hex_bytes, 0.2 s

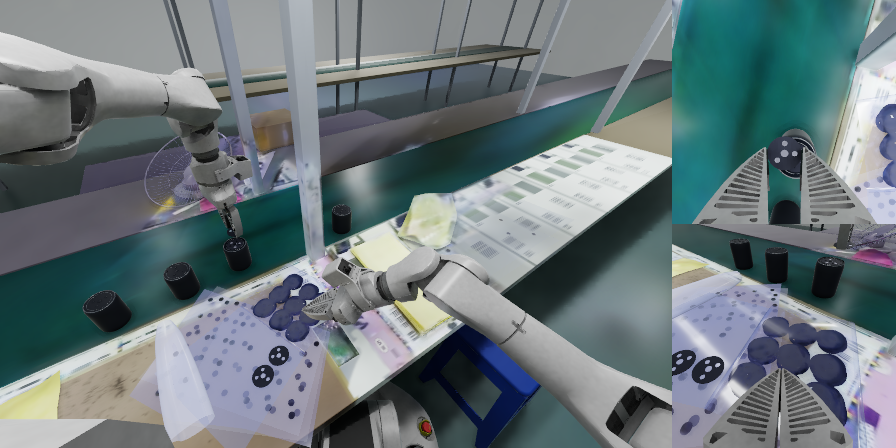R -75 595 398, -71 67 22, 30 0 95, 0. L -304 501 614, -3 99 11, 73 10 -68, 42. Base. Camera 627, -1 62 78, 100 1 0

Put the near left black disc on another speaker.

800800800800800800FFF54A7E878D78379F7E6AEF800800800
